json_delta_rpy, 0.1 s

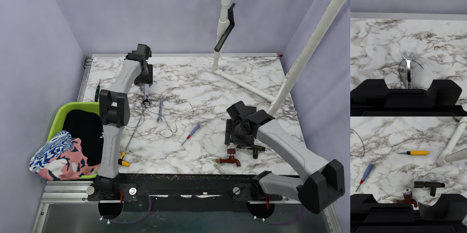R 170 -213 97, 26 -4 -97, -13 -99 1, 60. L 520 194 50, 40 0 -92, 2 -100 1, 41. Camera -161 44 948, 49 0 -87, 0 -100 0

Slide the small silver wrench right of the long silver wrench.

{"left": {"position": {"x": -14.0, "y": -7.3, "z": 7.9}, "rotation": {"roll": 0.0, "pitch": 1.5, "yaw": -0.4}, "grip": 0.55}}
